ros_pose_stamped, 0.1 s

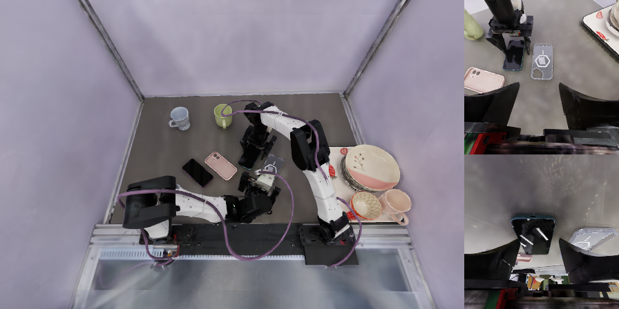R 364 -49 14, -3 2 -100, -48 -88 0, 88. L 177 -65 93, 83 -42 -37, -47 -88 -5, 89. Camera -110 17 857, 48 4 -87, 1 -100 -4
right_pose: {position: {x: 0.3643, y: -0.0492, z: 0.0144}, orientation: {x: -0.969, y: 0.248, z: 0.017, w: 0.006}}
right_gripper: {position: 0.0882}
left_pose: {position: {x: 0.1769, y: -0.0655, z: 0.0928}, orientation: {x: 0.800, y: -0.213, z: 0.548, w: 0.115}}
left_gripper: {position: 0.0893}

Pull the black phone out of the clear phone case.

right_pose: {position: {x: 0.3610, y: -0.0487, z: 0.0601}, orientation: {x: -0.970, y: 0.241, z: 0.017, w: 0.011}}
right_gripper: {position: 0.0876}
left_pose: {position: {x: 0.1769, y: -0.0655, z: 0.0929}, orientation: {x: 0.800, y: -0.214, z: 0.548, w: 0.115}}
left_gripper: {position: 0.0904}
